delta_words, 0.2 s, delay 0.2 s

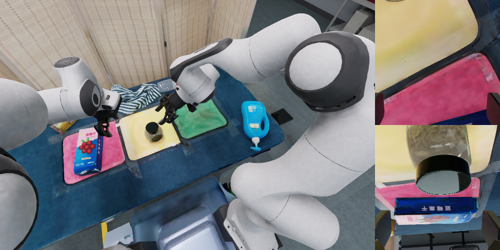R -135 655 483, -73 65 -23, 27 -4 -96, 75. L -326 633 411, 4 100 -1, -7 -1 -100, 85. Camera 817, 0 83 55, 100 0 0

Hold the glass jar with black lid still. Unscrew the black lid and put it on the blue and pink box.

R right 34 down 69 away 21 tipnear 4 ccw 11 tipleft 15 open 10 L right 111 up 6 away 32 tipaway 1 cw 8 tipleft 2 open 1
